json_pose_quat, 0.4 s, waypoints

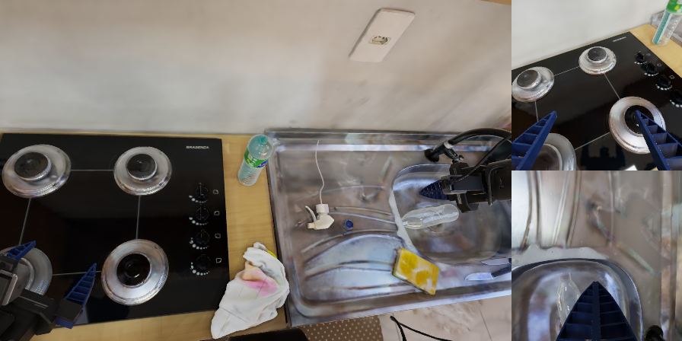R 379 -442 80, 21 29 -93, 98 -1 22, 0. L 253 406 151, 76 -32 -56, -41 -91 -3, 102. Camera 153 198 711, 42 -23 -88, -11 -97 21
{"right": {"position": [0.379, -0.442, 0.080], "rotation": [0.024, -0.686, -0.705, -0.180], "gripper": 0.000}, "left": {"position": [0.253, 0.406, 0.151], "rotation": [0.085, 0.862, -0.193, 0.460], "gripper": 0.102}}

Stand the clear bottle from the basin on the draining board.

{"right": {"position": [0.356, -0.482, 0.051], "rotation": [-0.016, -0.693, -0.716, -0.080], "gripper": 0.053}}
